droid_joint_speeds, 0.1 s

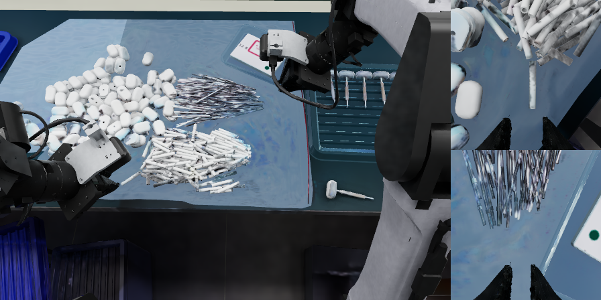R joints -1 126 100 -60 -27 -89, 439 -111 48, 7 45 -89, 100 -4 5, 16. L joints 24 78 38 -40 26 74, 238 205 35, 31 -34 -89, -79 -61 -4, 26. Camera 60 -10 557, 42 2 -91, 2 -100 -1

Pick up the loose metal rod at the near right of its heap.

[0.00, 0.01, 0.02, 0.00, 0.00, 0.00, 0.83, -0.02, 0.00, 0.01, 0.01, -0.01, -0.02, 0.73]
